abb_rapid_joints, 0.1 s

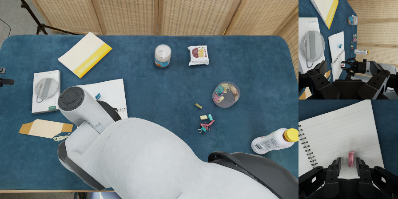R joints 38 32 9 -115 -9 146 102, 408 192 35, 0 -1 -100, -100 6 0, 31. L joints 39 65 16 -55 -64 58 2, 551 536 158, 7 -96 -26, 2 -26 97, 85. Camera 234 -14 824, 37 3 -93, 7 -100 -1
T_ROB_R: MoveAbsJ [38.3,31.6,9.0,-115.3,-8.7,146.0,101.8], vmax, fine, tool0;
T_ROB_R: g_MoveTo 30.8;
T_ROB_L: MoveAbsJ [39.0,65.2,16.1,-54.6,-64.2,58.1,2.4], vmax, fine, tool0;
T_ROB_L: g_MoveTo 85.0;

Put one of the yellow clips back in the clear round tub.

T_ROB_R: MoveAbsJ [38.1,30.8,9.1,-115.8,-8.5,145.7,101.7], vmax, fine, tool0;
T_ROB_R: g_MoveTo 30.7;
T_ROB_L: g_MoveTo 84.8;
